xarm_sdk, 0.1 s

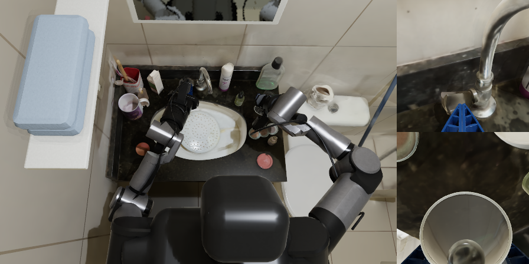R 524 -234 54, 43 -2 -90, 46 86 21, 60. L 583 77 84, 89 -28 -35, -30 -96 1, 0. Camera 62 58 1097, 31 -1 -95, 0 -100 2
right.set_servo_cartesian([524.1, -234.1, 53.5, 167.1, 22.3, 146.9])
right.set_gripper_position(501)
left.set_servo_cartesian([582.8, 77.3, 84.1, 179.1, -69.6, -16.4])
left.set_gripper_position(0)

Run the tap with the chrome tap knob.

right.set_servo_cartesian([524.2, -233.3, 54.2, 167.0, 22.4, 147.1])
right.set_gripper_position(158)
left.set_servo_cartesian([583.8, 80.0, 84.3, 180.0, -69.5, -17.1])
